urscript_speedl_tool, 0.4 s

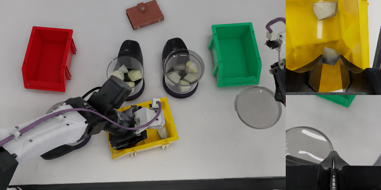R 322 701 269, -17 91 39, 91 -1 41, 3. L -27 839 195, 62 78 -7, 10 -17 -98, 33. Camera 868, 0 93 36, 100 0 0

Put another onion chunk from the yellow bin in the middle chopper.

speedl(in_tool([0.000, 0.000, 0.000, 0.00, 0.00, 0.00]), a=5) # right
rq_move(255) # right
speedl(in_tool([0.032, -0.001, -0.063, 0.14, 0.17, 0.07]), a=5) # left
rq_move(168) # left
